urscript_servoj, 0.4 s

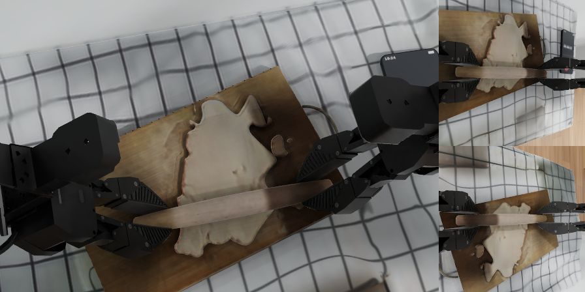R joints -27 -57 44 -124 -16 43 57, 373 -101 44, 0 56 -83, 100 0 0, 23. L joints -30 50 -42 -119 6 46 -64, 374 82 43, 0 -57 -82, -100 0 0, 23. Camera 161 55 765, 36 -8 -93, -22 -98 0
servoj([-0.4754, -0.9967, 0.7617, -2.1567, -0.2738, 0.7581, 0.9948]) # right
rq_move(201) # right
servoj([-0.5172, 0.8728, -0.7406, -2.0799, 0.1065, 0.7986, -1.1206]) # left
rq_move(200) # left

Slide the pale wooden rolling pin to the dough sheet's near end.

servoj([-0.4941, -1.0466, 0.7100, -2.2056, -0.3266, 0.7881, 1.0267]) # right
rq_move(90) # right
servoj([-0.5384, 0.9141, -0.6967, -2.1315, 0.1450, 0.8386, -1.1648]) # left
rq_move(90) # left
